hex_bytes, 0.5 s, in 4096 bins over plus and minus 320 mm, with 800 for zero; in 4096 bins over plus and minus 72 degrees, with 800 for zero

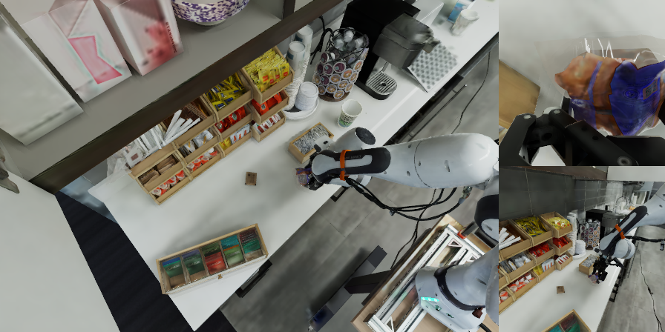R 231 997 440, -32 95 3, -12 -2 -99, 81. Camera 1037, 0 90 44, 100 0 0

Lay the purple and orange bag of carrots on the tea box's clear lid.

7FB8007FD80080080013F
